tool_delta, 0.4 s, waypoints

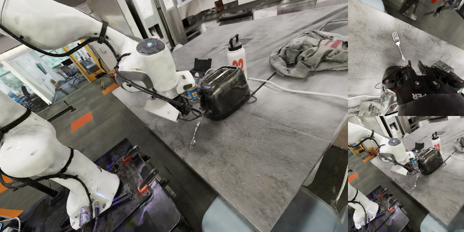R -118 382 505, -9 94 34, -80 -27 54, 30. Camera 532, -23 59 78, 93 37 0

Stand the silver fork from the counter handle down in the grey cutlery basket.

R518454578525517465506
